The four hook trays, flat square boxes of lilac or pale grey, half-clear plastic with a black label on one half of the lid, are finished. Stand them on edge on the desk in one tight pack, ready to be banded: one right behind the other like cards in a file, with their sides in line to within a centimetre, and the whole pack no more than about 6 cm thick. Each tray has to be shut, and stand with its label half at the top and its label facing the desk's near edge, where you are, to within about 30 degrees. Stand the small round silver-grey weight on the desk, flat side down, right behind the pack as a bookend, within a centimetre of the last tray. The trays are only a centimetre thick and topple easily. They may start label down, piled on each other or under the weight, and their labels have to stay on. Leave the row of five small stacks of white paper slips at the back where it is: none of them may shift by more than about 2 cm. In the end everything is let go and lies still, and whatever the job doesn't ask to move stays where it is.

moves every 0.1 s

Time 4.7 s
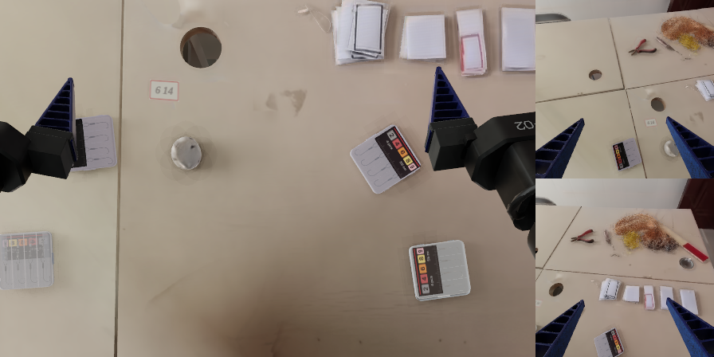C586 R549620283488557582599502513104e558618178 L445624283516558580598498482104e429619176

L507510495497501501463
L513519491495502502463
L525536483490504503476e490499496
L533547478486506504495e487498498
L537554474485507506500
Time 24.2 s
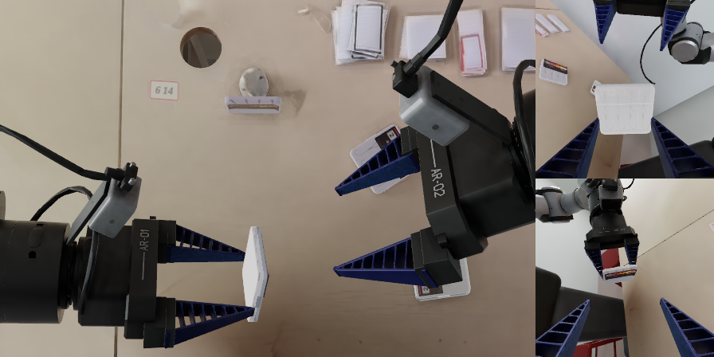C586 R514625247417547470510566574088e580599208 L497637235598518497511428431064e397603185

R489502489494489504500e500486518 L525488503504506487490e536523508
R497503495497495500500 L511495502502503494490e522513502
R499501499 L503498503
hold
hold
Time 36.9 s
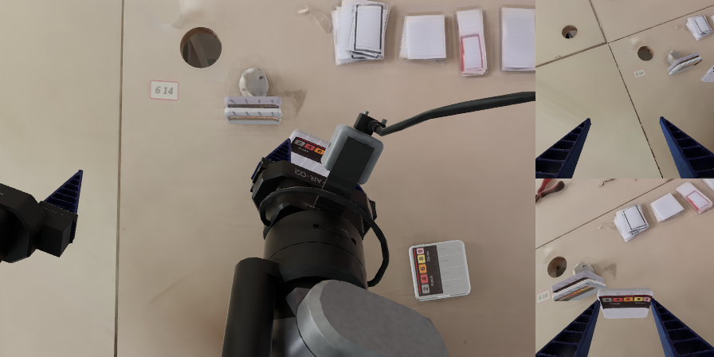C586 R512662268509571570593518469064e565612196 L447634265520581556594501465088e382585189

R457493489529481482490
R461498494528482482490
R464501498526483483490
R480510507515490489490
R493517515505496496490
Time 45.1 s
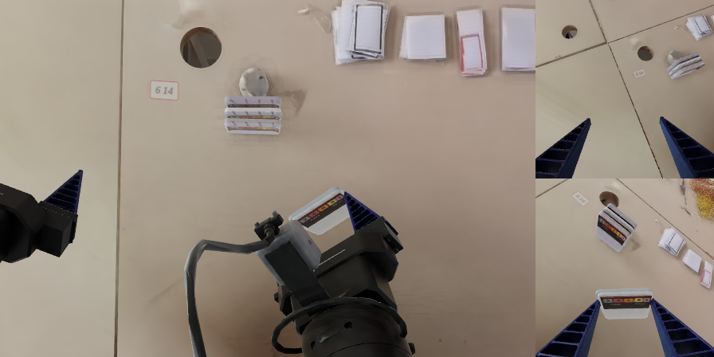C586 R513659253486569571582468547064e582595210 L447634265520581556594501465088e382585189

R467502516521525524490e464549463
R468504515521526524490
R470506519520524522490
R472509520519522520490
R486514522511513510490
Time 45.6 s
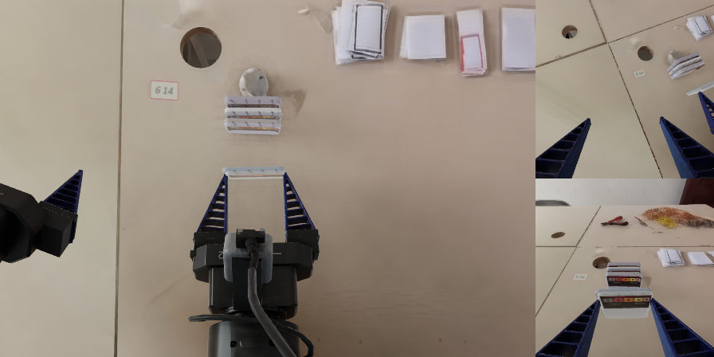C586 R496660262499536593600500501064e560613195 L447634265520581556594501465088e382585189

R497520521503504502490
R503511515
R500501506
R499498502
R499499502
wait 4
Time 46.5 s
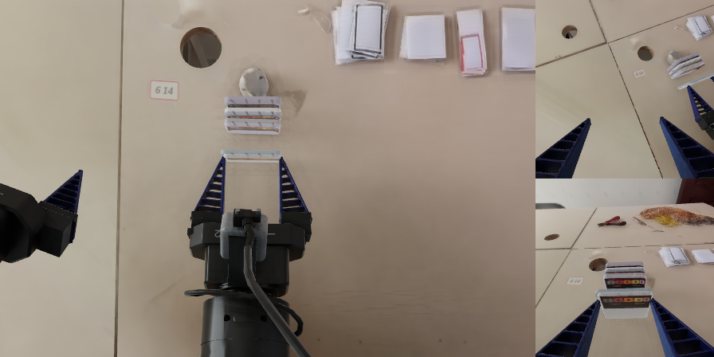C586 R496664267501534594600501499064e555614196 L447634265520581556594501465088e382585189

hold
R501501504
R501502508
R501503513
R501504515
R501505510
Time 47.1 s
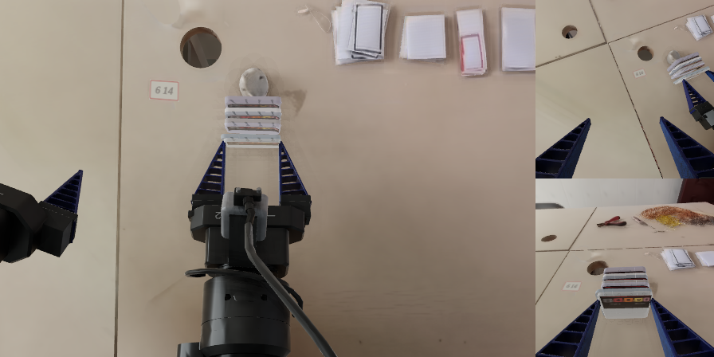C586 R496666272501534594600501499064e554613197 L447634265520581556594501465088e382585189

R501506505
R501504502
hold
hold
hold
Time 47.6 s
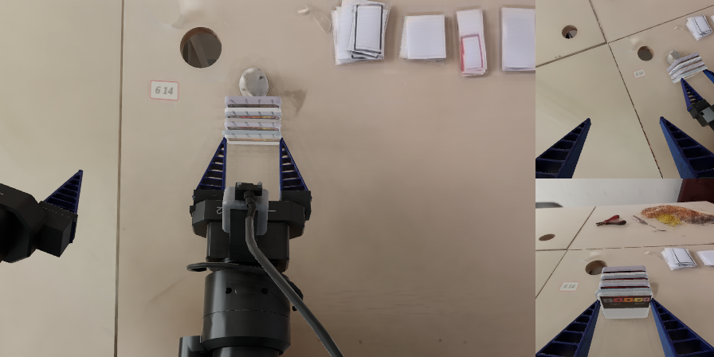C586 R496667273501534594600501499064e554613198 L447634265520581556594501465088e382585189

R500500500500500499525
R500500500500500499525
R500500500500500500520
hold
hold
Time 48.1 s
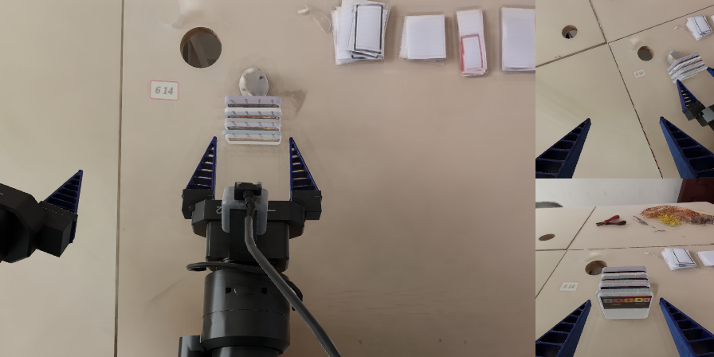C586 R496667273501534594600501499087e554613198 L447634265520581556594501465088e382585189

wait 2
R500497490
R499493480
R498482475
R498471476
R498471486
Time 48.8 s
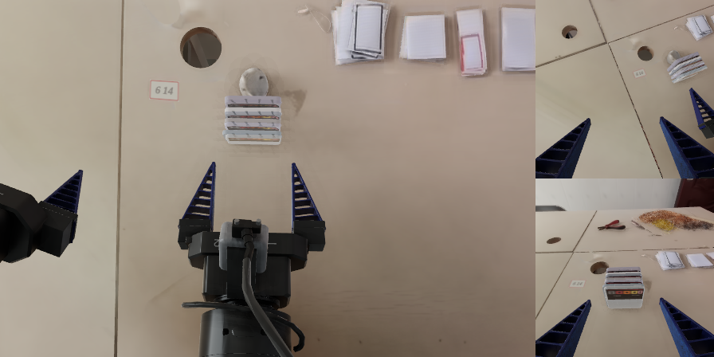C586 R496659265501534594600500499087e557613195 L447634265520581556594501465088e382585189

R498477495
R500488500
R500496501e499501496
Re499502496
hold
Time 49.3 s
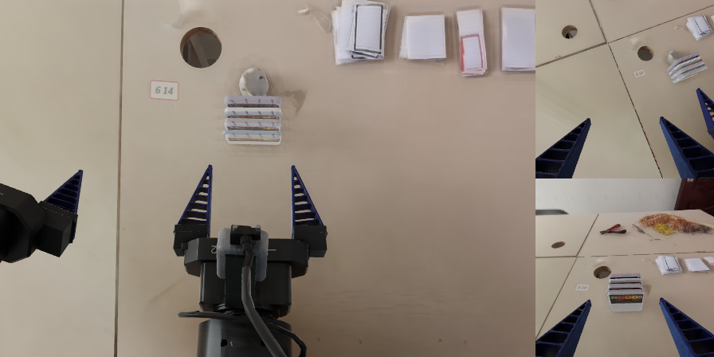C586 R496653264501534594600501499087e558614195 L447634265520581556594501465088e382585189

hold
hold
hold
hold
hold
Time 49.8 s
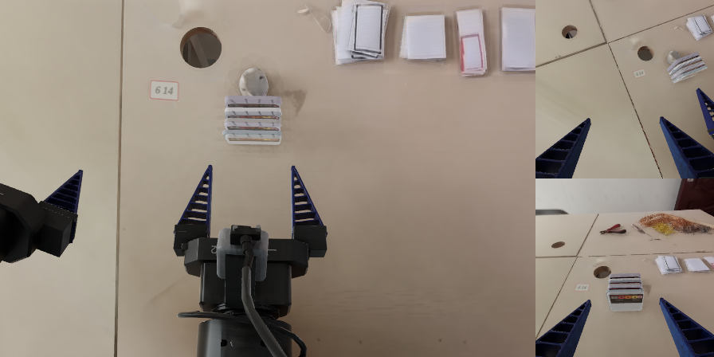C586 R496653264501534594600501499087e558614195 L447634265520581556594501465088e382585189

hold
hold
hold
hold
hold
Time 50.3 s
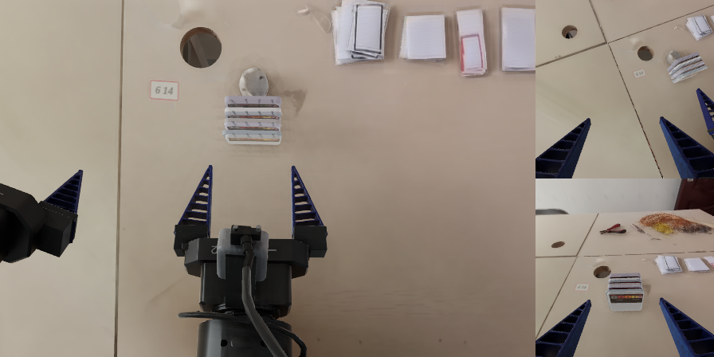C586 R496654264501534594600501499087e558614195 L447634265520581556594501465088e382585189

hold
hold
hold
hold
hold
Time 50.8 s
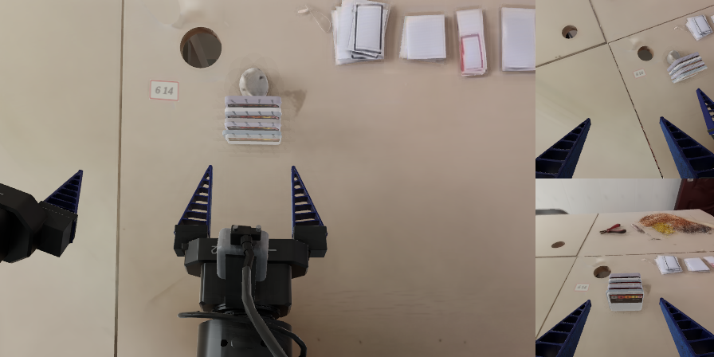C586 R496654264501534594600501499087e558614195 L447634265520581556594501465088e382585189

done
